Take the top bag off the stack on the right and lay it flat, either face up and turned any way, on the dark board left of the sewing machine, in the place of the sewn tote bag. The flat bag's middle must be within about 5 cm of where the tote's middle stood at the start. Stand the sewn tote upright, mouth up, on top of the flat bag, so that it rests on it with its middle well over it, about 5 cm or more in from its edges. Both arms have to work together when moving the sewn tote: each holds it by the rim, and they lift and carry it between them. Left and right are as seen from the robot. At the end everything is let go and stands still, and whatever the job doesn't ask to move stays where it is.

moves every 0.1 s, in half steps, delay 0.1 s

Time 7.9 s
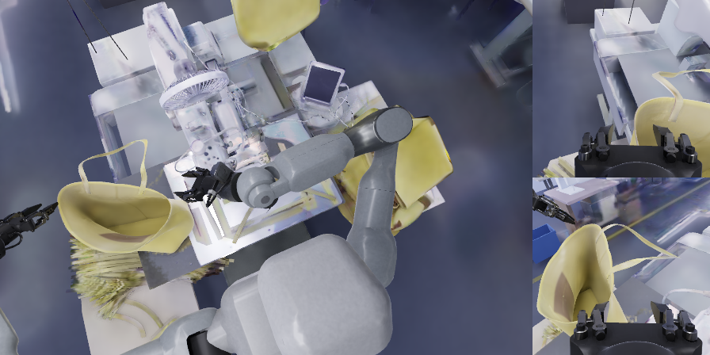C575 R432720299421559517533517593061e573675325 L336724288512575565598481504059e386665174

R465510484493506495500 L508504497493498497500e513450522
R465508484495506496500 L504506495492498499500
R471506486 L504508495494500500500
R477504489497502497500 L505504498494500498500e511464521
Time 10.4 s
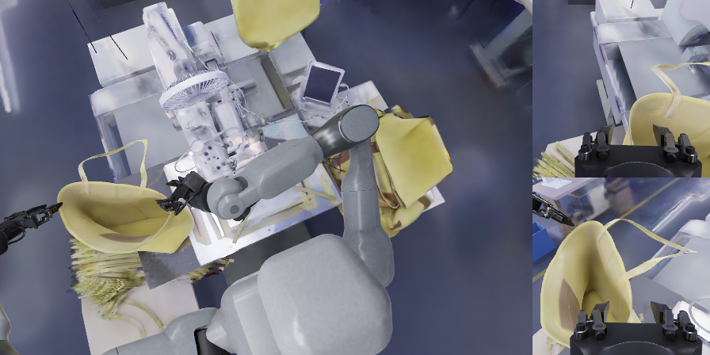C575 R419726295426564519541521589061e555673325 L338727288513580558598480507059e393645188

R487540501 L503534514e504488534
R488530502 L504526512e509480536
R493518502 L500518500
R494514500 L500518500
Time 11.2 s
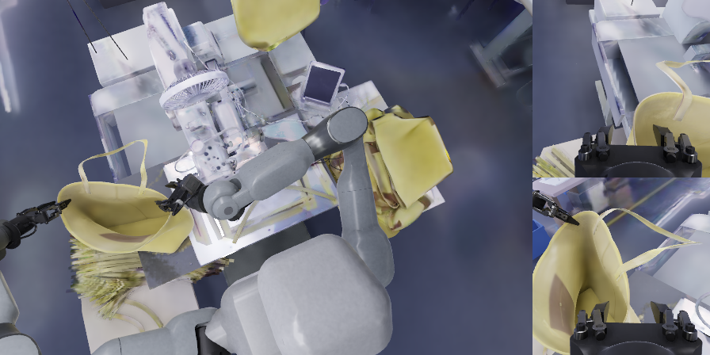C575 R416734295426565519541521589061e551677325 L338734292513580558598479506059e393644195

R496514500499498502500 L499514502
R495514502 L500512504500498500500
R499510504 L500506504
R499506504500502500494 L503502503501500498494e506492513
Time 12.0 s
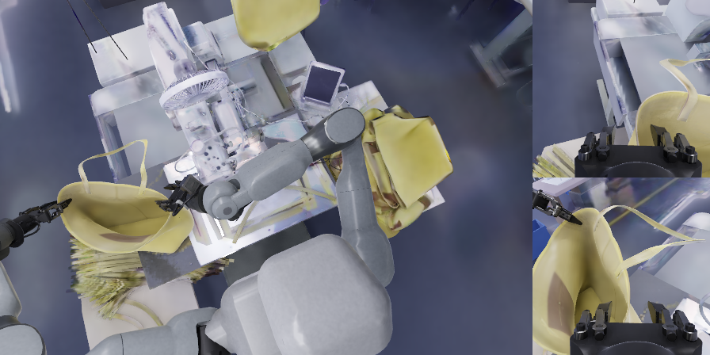C575 R415736295426564518540521589048e550679326 L338736292512580559598479507046e393643198

R501502503500500500488 L503500499500500500488
R499500502500500500488 L502500501500500500488
R500500500500500500488 L500500500500500500488
R500500500500500500488 L500500500500500500488
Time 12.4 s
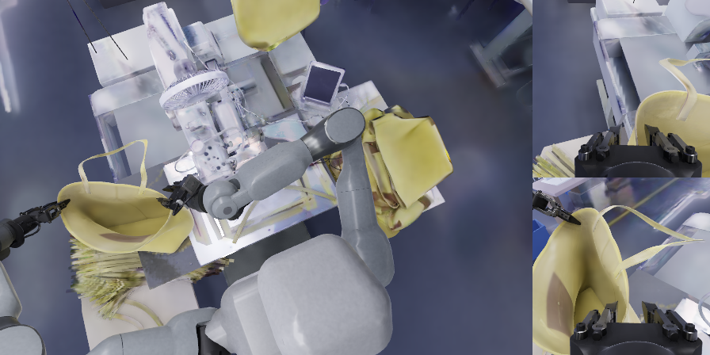C575 R415736296426564518540521589032e550679326 L338736292513580559598479507031e393643198

R500500500500500500488 L500500500500500500488
R500500500500500500488 L500500500500500500488
R500502500500500500488 L500500500500500500488
R502502501500500500489 L498500499500500500490
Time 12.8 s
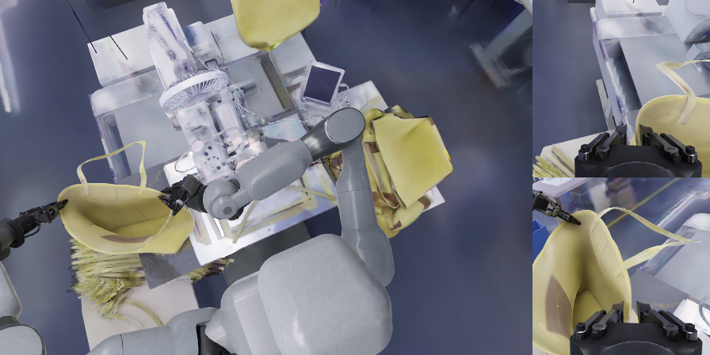C575 R414735296425564518540521589016e550679326 L339736292513580559598479507016e393643198

R502502501500500500491 L498500499500500500491
R502504501500500500493 L496500499500500500493
R503504499498500499494 L494500500499498502494
R503504499499500497495 L492500499499498502495
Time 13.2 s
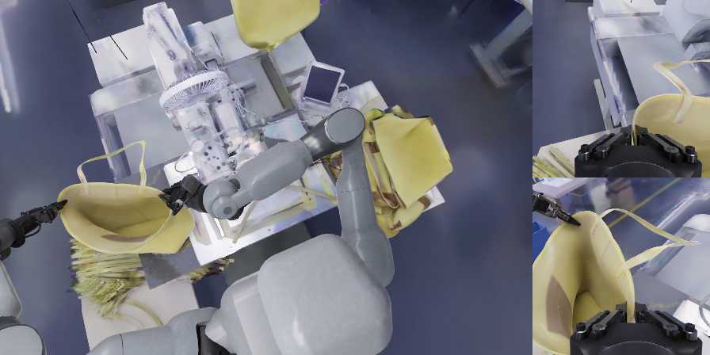C575 R414735296425564518540521589012e550679326 L339737292514580558597478507008e393643198

R503504499501500498504 L492500499499498502495
R503504499 L492500499499500502495
R503504497 L494500500501500503504
R503504497 L494498500
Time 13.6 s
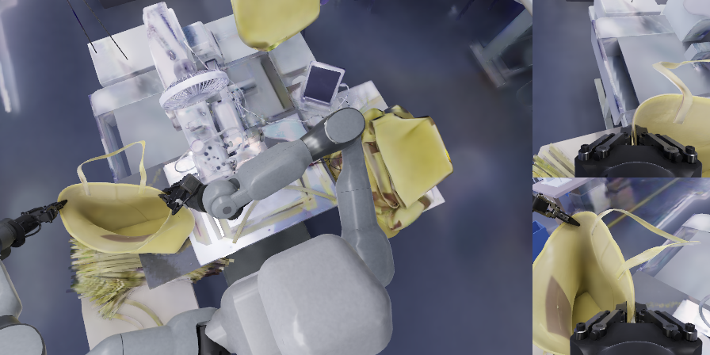C575 R414735296425564518540521589012e550679326 L339737293514580558597478507008e393643198

R503504497 L494500498
R503504497 L493500497
R503504497 L494500500
R503504497 L494500500
R503504499 L494498498
R503504499 L494498498
R503504497 L494500500
R503504497 L494500500
R503504497 L494498500
R503504497 L494498500
R503504499 L494500500
R507484494 L496480494
R511466489 L499462491
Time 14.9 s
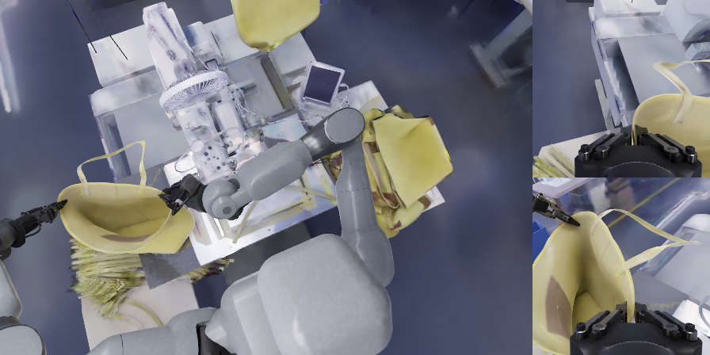C575 R414735296426564518540521589011e551678325 L340736292514580558597478507008e394642197

R513458484500496500500 L503454475499494502500
R514464480500490500500 L507460462499490502500
R515478478500486500500 L509476444499486502500e539460455
R517488479500482500500 L513488434501482503500e545458451
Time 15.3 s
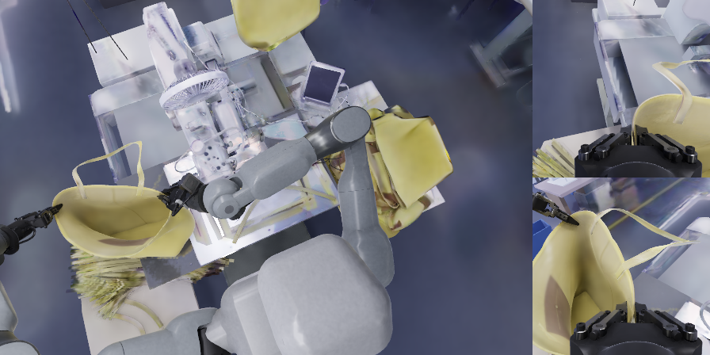C575 R416728293424564514535522591011e553676325 L342728285510580559597478512008e399637191

R512494485500488500500 L508496454499488502500
R512494485500488500500 L509496454500488500500
R514494482500484500500 L511494440500484500500
R512494485500488500500 L508496454499488502500e536472480
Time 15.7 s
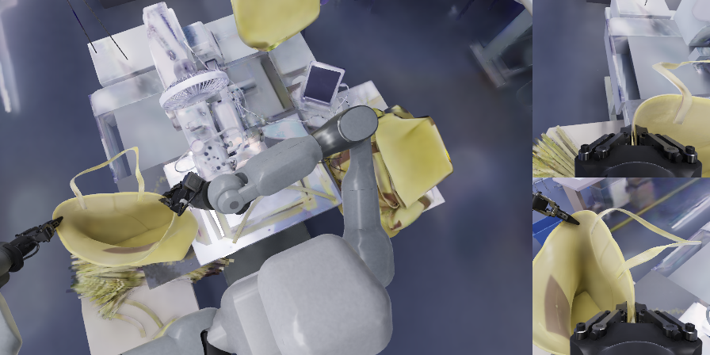C575 R418727289423564506525522594011e557676326 L345728274505580560595478522008e406631184

R511496487500488500500 L509496454499488502500e542468486
R512496481500484500500 L513496439499482502500
R510496487500490500500e515478495 L508498452499486502500
R509494488500488500500e516472493 L512496453499488502500
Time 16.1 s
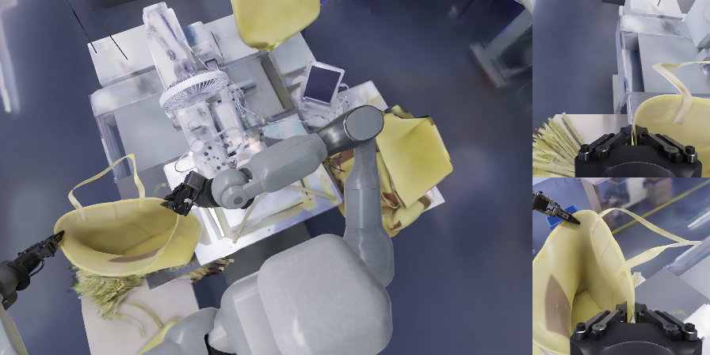C575 R420727286423564499517522596012e560675326 L348727265499580560593478530008e415625178

R512492485503484499500 L516494442499484502500
R509492493503490499500 L511494457499488502500e541476488
R510494495502488501500 L517496457499486502500e547476491
R514494493500482500500e524476492 L525496443499482502500
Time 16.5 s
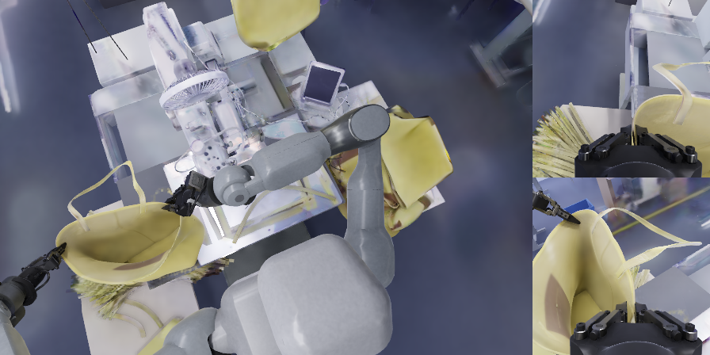C575 R422726283424564492508521598012e563672325 L352726256494580559590479539008e423622173

R510496495500488500500e519464490 L518498455499486502500
R514494503503488499500 L524498462502486501500
R516494502502482501500 L532496450502480501500
R511494504500488500500e520470488 L524496462499486502500e552482493
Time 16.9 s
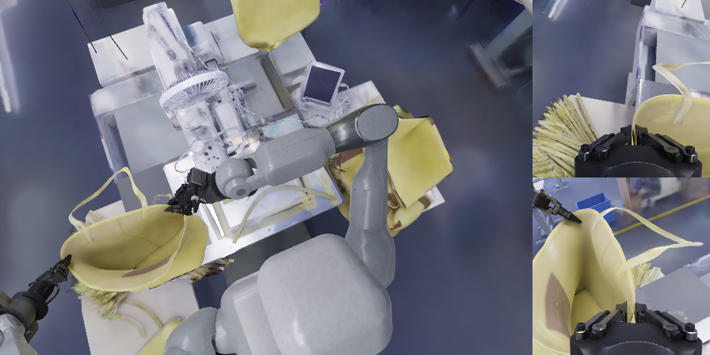C575 R424725282425564483496521598012e567668324 L358726246487580558584478549008e433618170

R533494502e539456483 L536498480499494502500e547482501
R559492502 L556496488
R547494501 L542498491
R547496512e555474481 L542500504
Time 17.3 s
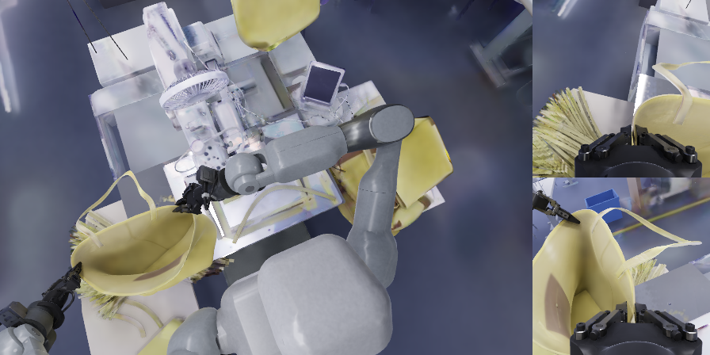C575 R432725281426565481494522597011e575664321 L366725244485580558583479551008e444615169

R561498520e573470473 L556498511
R547494518 L541496510
R547496523 L542498514e529502481
R560498528 L554498521e535504477
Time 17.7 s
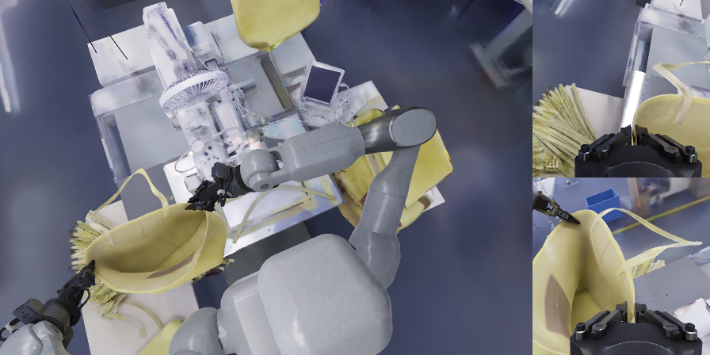C575 R441725284426565481494522597011e586660317 L376725246485580558583479551008e450614167

R547498523e555478470 L541498516
R547498523e554472466 L542500514
R562496529 L555498519
R547496523 L540498514e521510474
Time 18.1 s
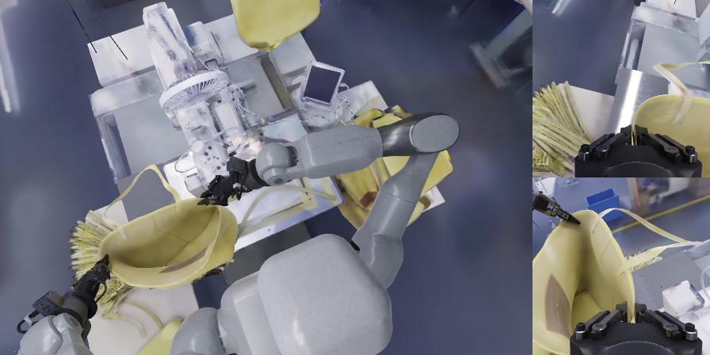C575 R452724288426565481494521597012e597659313 L387725250485580558583478551008e456614165

R547498523 L541500516e516514465
R560498528e564494458 L553498523
R545498522e546480460 L540498514
R547498523 L540498514e518512477
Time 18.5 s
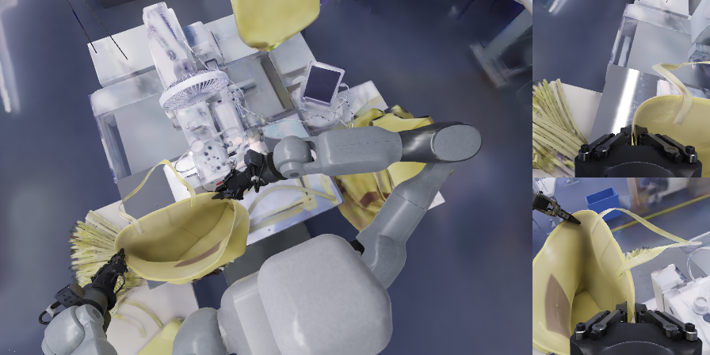C575 R461724291426564481494522597011e608661307 L396725254485580558583479551008e461616161

R558498527 L552498521e519516469
R545498522e544500466 L539498515
R538508519e534492468 L532508512
R539514520 L532516512e491512479
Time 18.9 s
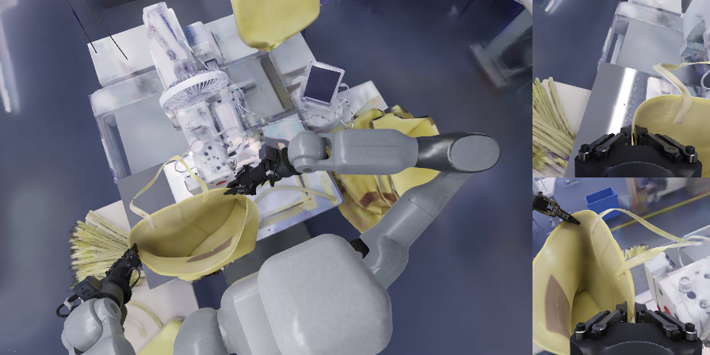C575 R469725295426564481494522597011e616661302 L404725257485580558583478551008e463618157

R534514518 L529516509e482518469
R519518512 L514518503
R510522508e500480489 L504522501
R506524507e494470489 L501524498e467510487
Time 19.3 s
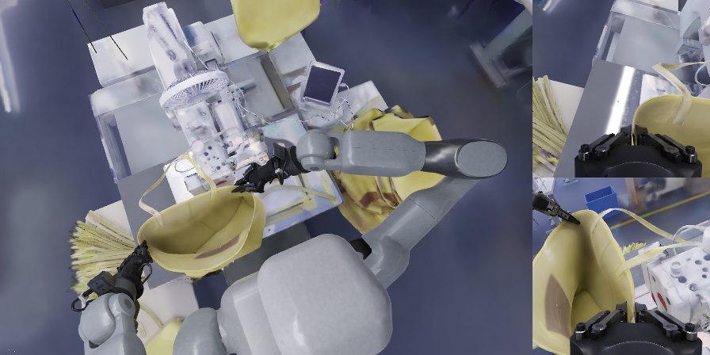C575 R474729297425564481494522597012e619662299 L408729259485580558583479551008e459620154

R507520505 L500522496e467516480
R505516504 L497516497
R502508505 L496508499
R500508504e490476494 L495508496
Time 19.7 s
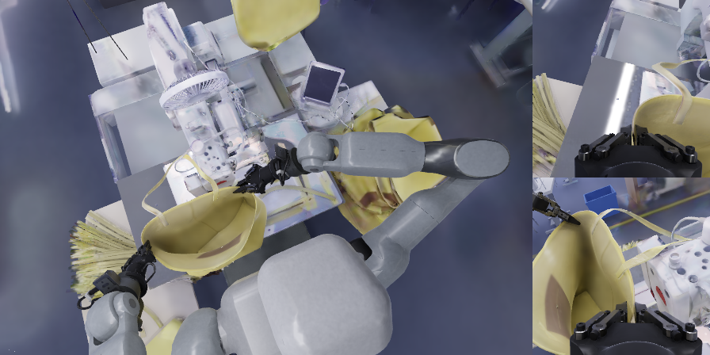C575 R474732296426564481494522597011e618659298 L409733259485580558583478551008e454621153

R500512504e488470493 L494510498e483510489
R503514503 L497514497e478510489
R503512503 L497512497
R503508503 L495506496
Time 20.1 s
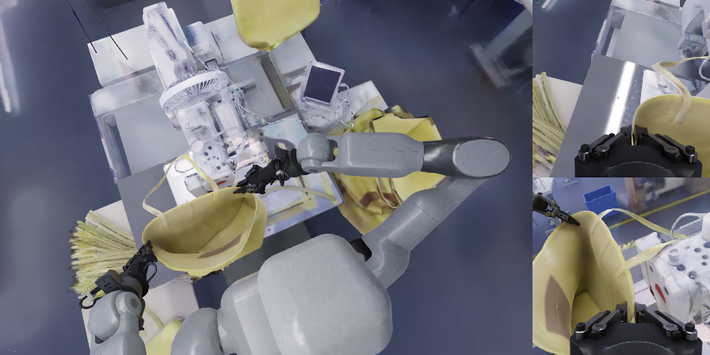C575 R474734297426564481494522597011e617656297 L409735259485580558583478551008e452622152

R501506503e493486495 L495504496
R501502503e493486495 L494502498
R503502503 L494502498
R503502503 L494500498
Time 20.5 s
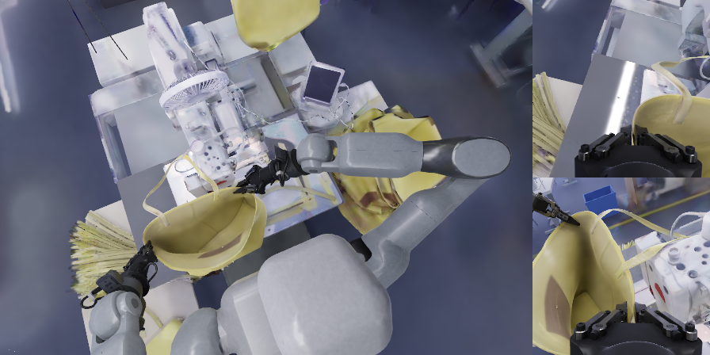C575 R474734297426564481494522597011e616655297 L409735259485580558583478551008e451622152

L494500498
L494500498
L494500498
L494500498
L494500498
L494500498
L494500498
L494500498
L494500498
R501502503500500500536 L494500498499498502539
R501502503500500500536 L494500498499498502539
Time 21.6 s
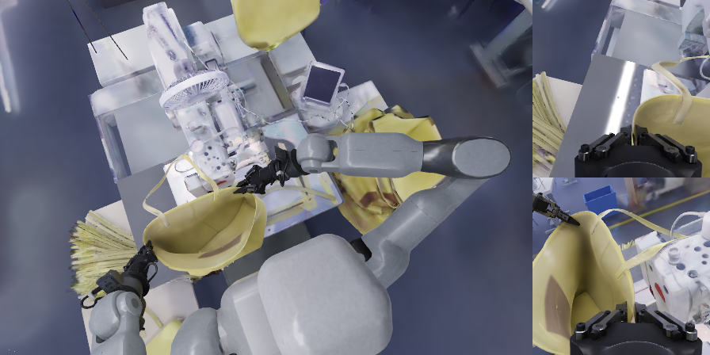C575 R474734297426564481494522597020e616655297 L408735259484580558583480552016e451622152

R501500503500498500526 L503500499501500498530
R500498500500498500508 L504500500501500498512
hold
hold
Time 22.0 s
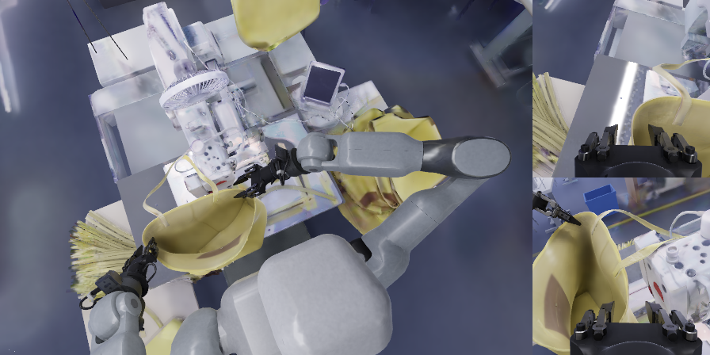C575 R475734297426564481494522597046e617655296 L408735259484580558583479552046e453622151

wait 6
R510474502 L503486493
R519448505 L503472486
R526432521503502503505 L501466486
R528440528503502503505e530486456 L498468488
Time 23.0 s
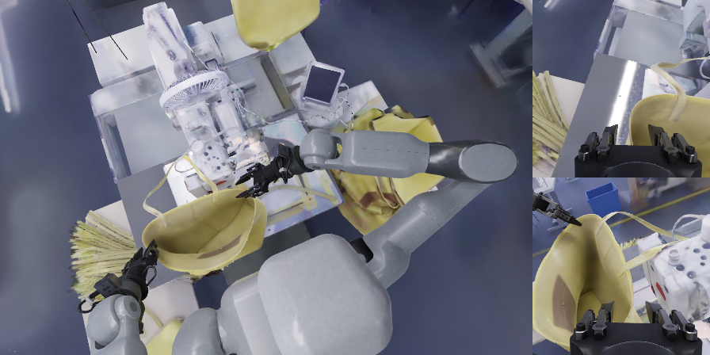C575 R478727297427565480493522597048e620654293 L410731256485580557583479552046e457623149

R522456526e515476461 L498474493
R521472530502502501512 L498480495
R520480525502502501512 L498484495
R518484526502502501508e503480475 L497486497
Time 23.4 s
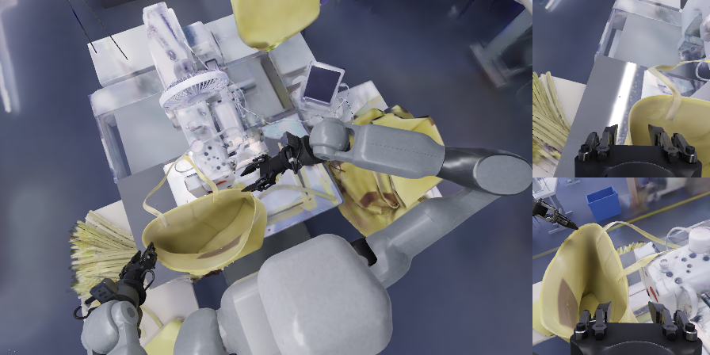C575 R483721302426564481494522597060e623652287 L410727254485580558583479552046e463625146

R516486519e495468474 L497488497
R515490521 L497490497
R511492515 L496492499
R508494512e491472484 L496494499
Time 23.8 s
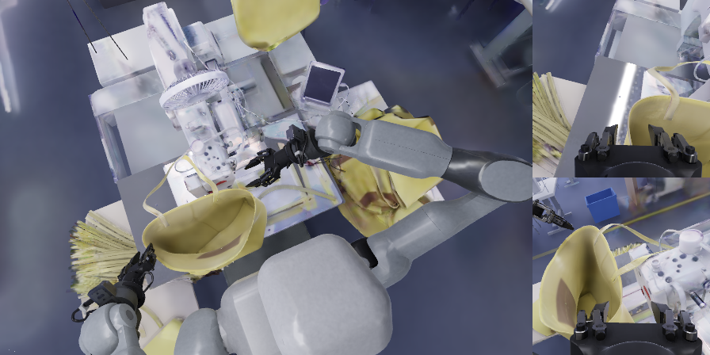C575 R485719305426564481494521597062e623648283 L410726254484580558583479552046e465626145

R508494512e487464480 L496494499
R510496513 L496492499
R508494512 L496492499
R505496509e491476486 L496494499
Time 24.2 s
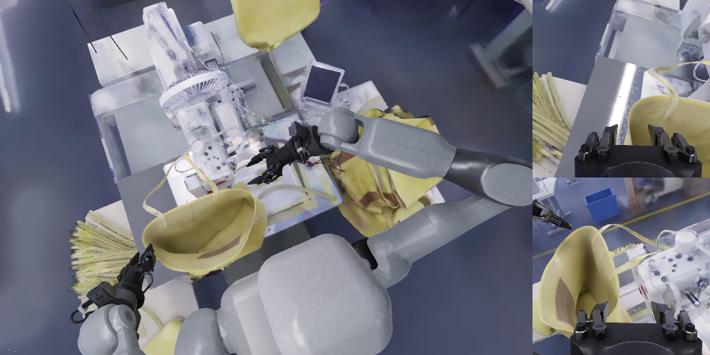C575 R487717306426564481494522597062e622644281 L410725253484580558583479552046e466626145

R504498506e488478487 L498496499
R505502504
hold
hold
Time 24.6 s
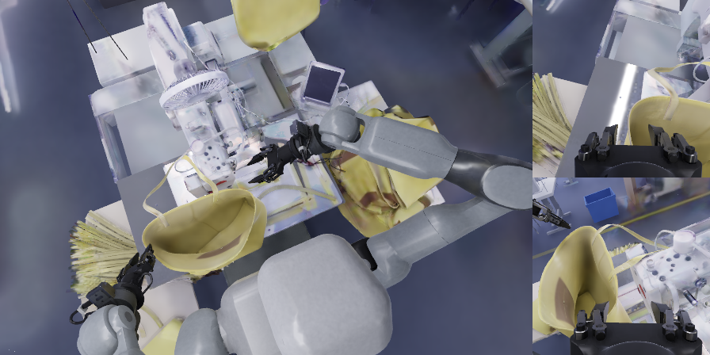C575 R487717307426564481494521597062e621643280 L410725253484580558583479552046e467626145

hold
R499500502e501502503
R496506505499500502500e506516513
R493514508498500506500e511536526
R491522512495502507500e519558538
R488526519496504511500e526578543
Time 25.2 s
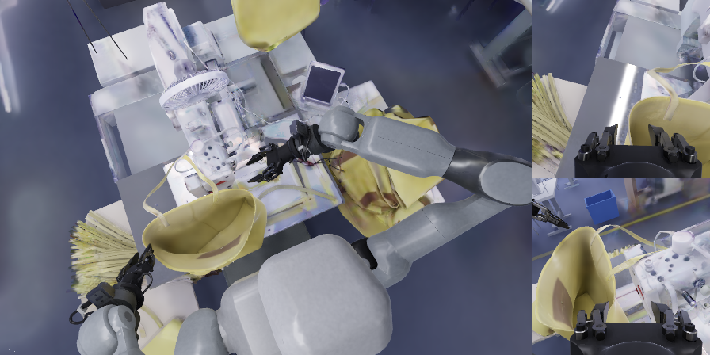C575 R486720308424562481493522597062e624649284 L410724253484580558583479552046e467626145

R491530529495506513500e533598541
R498536542494512515500e540614531
R511542560493518517500e546626514
R528554576492526514500e550634492
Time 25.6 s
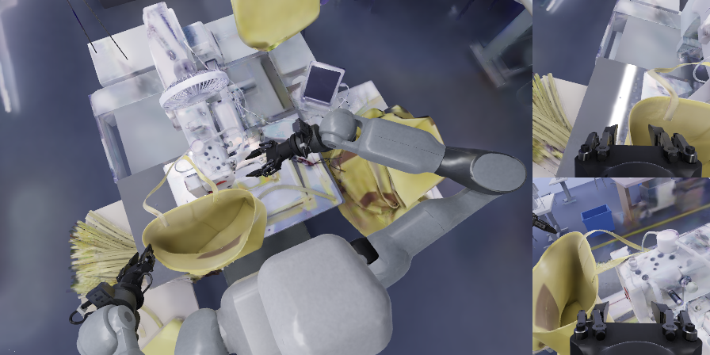C575 R485727317417555486498522597062e631669288 L410724253484580558583479552046e467626145

R553568594494536510500e554634467
R582582608495544507500e557626438
R618598615497550501500e557614411
R658614616498556495500e554592386
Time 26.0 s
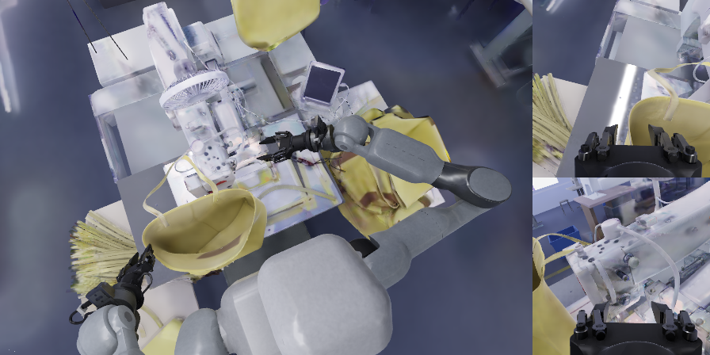C575 R500742338415551510524522594062e640691278 L410724253484580558583479552046e467626145

R703626608498562484500e548566366
R744632590497564475500e541536353
R777624562498562467500e531508346
R805612534499562459500e519480348
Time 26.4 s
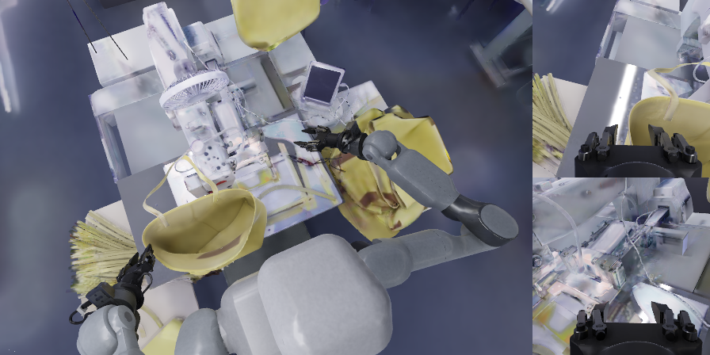C575 R545766358435563543564514576062e648700253 L410724253484580558583479552046e467626145

R816584505501558453500e508456355
R815556476499550448500e496436367
R801524456499544448500e487426385
R773496446500538451500e481422402
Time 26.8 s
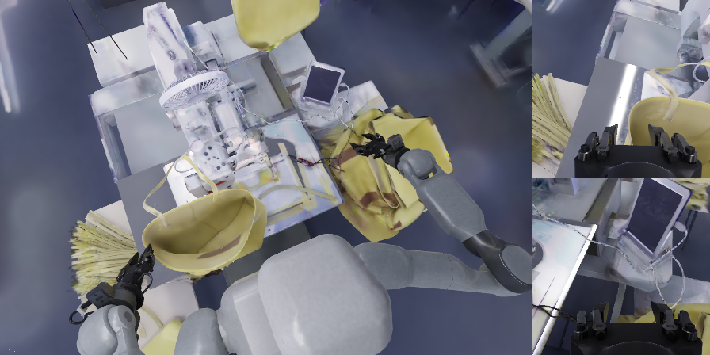C575 R606777356479577560586486549062e649692229 L410724253484580558583479552046e467626145

R734476442499532454500e477426422
R685464444498524461500e478436442
R635464457499516470500e480450458
R582476472498510482500e488468476
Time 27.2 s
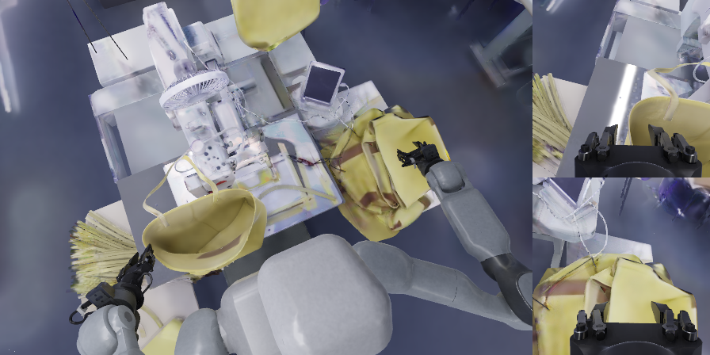C575 R644771347510579561586462535062e646680216 L410724253484580558583479552046e467626145

R536490486498506493500e495486491
R513496494
R503500497
R503500497
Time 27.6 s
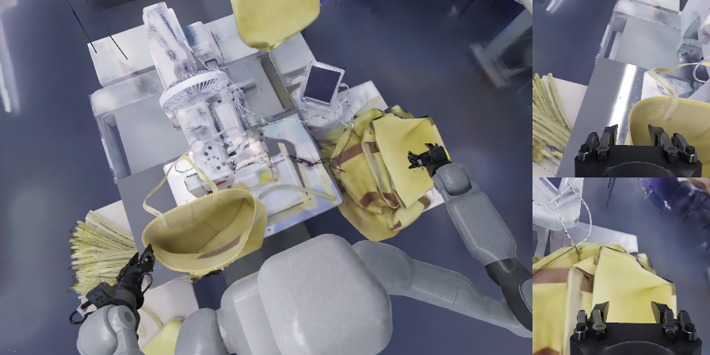C575 R648770345514578560585459533062e644677214 L410724253484580558583479552046e467626145

R503500497
hold
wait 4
R499530502503502493500
R499558502507504488500
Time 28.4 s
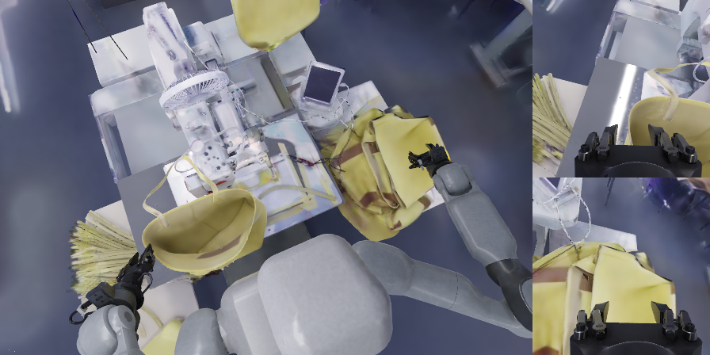C575 R650771345518577561585456530062e645677216 L410724253484580558583479552046e467626145

R483580500507502488500e513500548
R485554500503502493500e509484547
R483562493498502493500
R492566503505502487500
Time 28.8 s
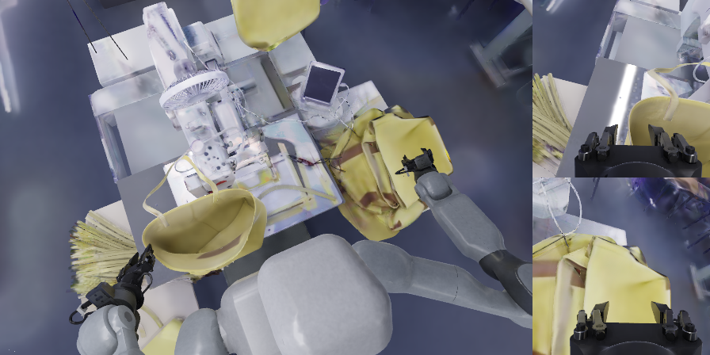C575 R650782346527572564582448525062e647678223 L410724253484580558583479552046e467626145

R485584500505502487500
R484556502503500493500
R486556503503502493500e509518564
R494562509508504486500e507526585
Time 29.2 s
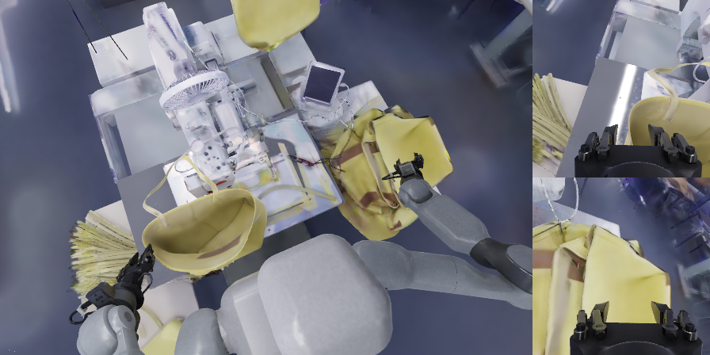C575 R649793346535566566578440519062e649683234 L410724253484580558583479552046e467626145

R487586499503502486500
R486558503503500493500
R488556504503500493500
R493564506507504488500
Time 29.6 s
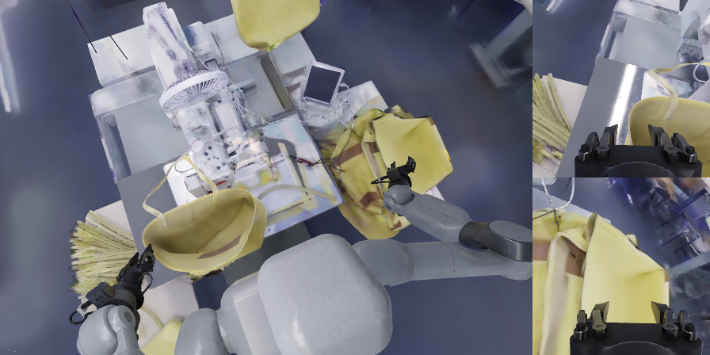C575 R649806346542560568573433514062e649689251 L410724253484580558583479552046e467626145

R490582505504504484500
R481556510502498490500
R480554513502496490500
R493564508508502486500
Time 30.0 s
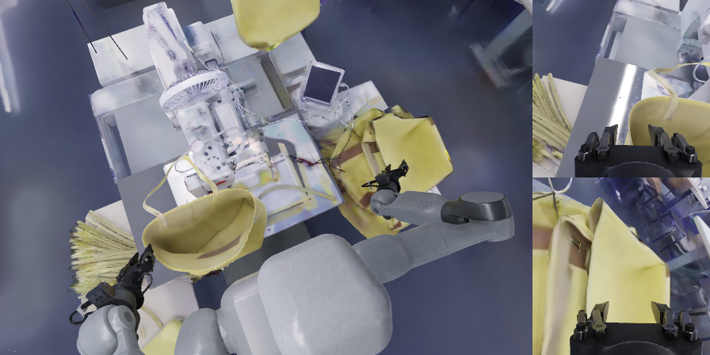C575 R649817346550554568568427507062e642696274 L410724253484580558583479552046e467626145

R486576507504500484500
R477560510500496489500
R479548509501496492500
R490542505504500491500
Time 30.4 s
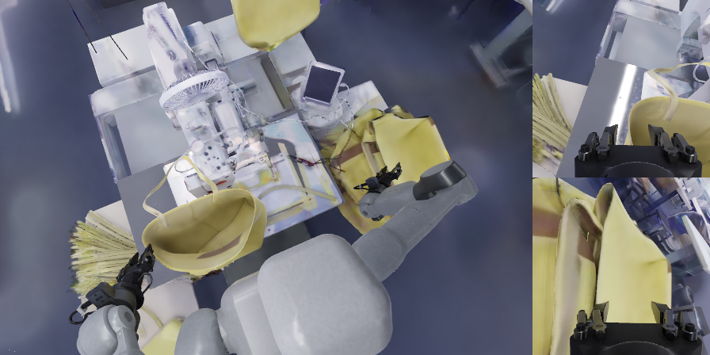C575 R649828346556547568561421504062e630706295 L410724253484580558583479552046e467626145

R490540505501498492500
R489536506500498494500
R494526504502500494500
R491522505
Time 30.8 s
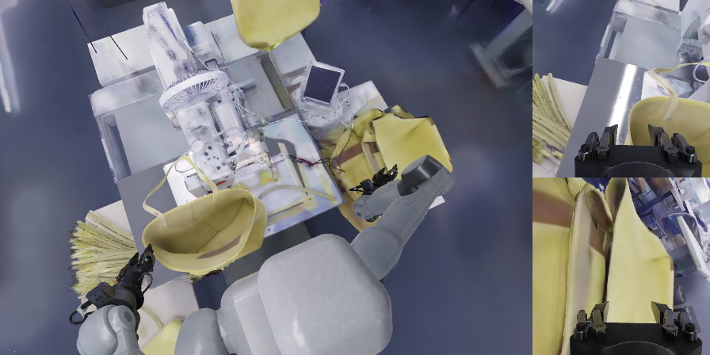C575 R648835347559543569557418502062e623714301 L410724253484580558583479552046e467626145

R494518504503500499500
R497514503
R494514504501500496500
R497512503
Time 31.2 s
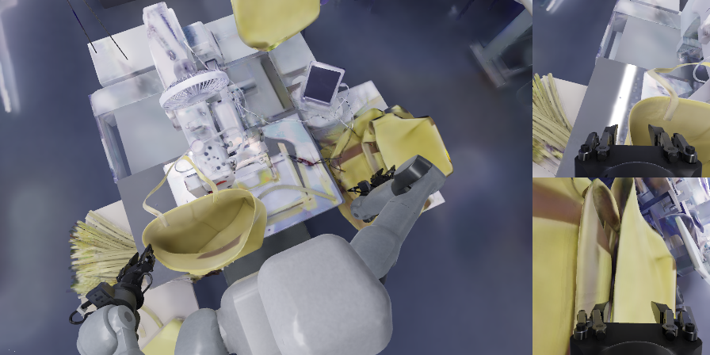C575 R648838347560541568555417501062e619718303 L410724253484580558583479552046e467626145

R494514504
R497510503503500499500
R496506505
R494502504
